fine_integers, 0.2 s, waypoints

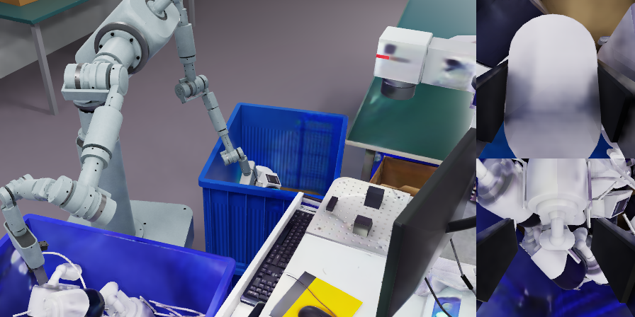R -211 -584 481, 7 2 -100, 73 -68 3, 63. L 383 328 103, 21 20 -96, -10 -97 -22, 58. Camera 515 -1621 1666, -9 82 -56, 99 11 0
-21056,-58365,48071,28738,12496,1164,6342,38288,32786,10258,-29102,1795,-2891,5801

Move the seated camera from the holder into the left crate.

-20749,-58253,47992,28768,12412,1259,6176,38266,33192,10273,-29014,1961,-2744,3018
